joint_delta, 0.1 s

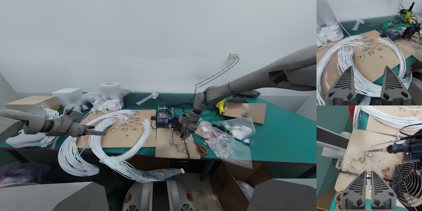R joints 48 -41 -147 -96 50 -10 45, 352 -178 48, -3 26 -97, 98 18 1, 17. L joints 96 54 -43 -119 -25 59 -57, 333 419 144, 61 -36 -71, -50 -87 0, 119. Base. Camera -129 24 586, 88 -2 -47, -2 -100 1

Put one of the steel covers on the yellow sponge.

R488511504514495510506499 B500500500
